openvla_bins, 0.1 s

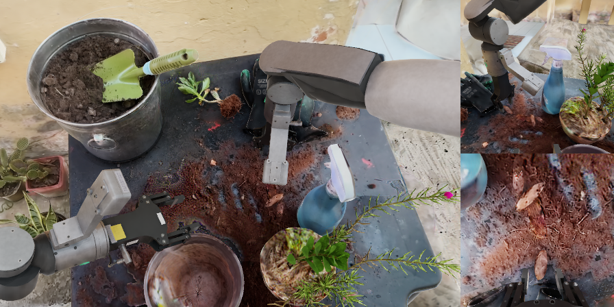R 92 -8 924, 0 45 89, -99 -13 7, 37. L -78 100 696, 78 -15 60, 46 79 -40, 48. Camera 860, 0 -45 -89

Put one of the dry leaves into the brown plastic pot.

128 128 128 128 128 128 134 109 121 130 128 123 118 175
